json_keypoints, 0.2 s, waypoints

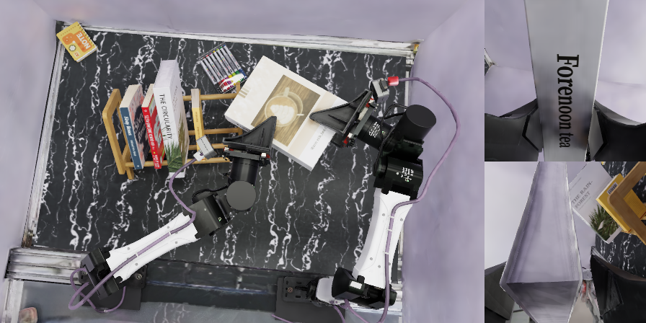R 422 -212 394, 48 86 -18, -3 -19 -98, 78. L 406 -109 387, 99 -10 -4, 5 12 99, 42. Camera 212 -69 1231, 13 1 -99, 8 -100 0
{"right": {"points": [364.7, -314.7, 415.6, 423.4, -202.2, 441.5, 420.2, -220.8, 345.7]}, "left": {"points": [286.8, -97.2, 391.7, 407.7, -105.1, 417.9, 404.6, -112.7, 356.5]}}

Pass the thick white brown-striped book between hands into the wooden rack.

{"right": {"points": [348.3, -340.8, 421.8, 408.0, -227.5, 454.0, 402.4, -247.5, 345.5]}, "left": {"points": [287.6, -99.7, 389.2, 407.8, -109.6, 399.8, 406.1, -113.4, 368.5]}}
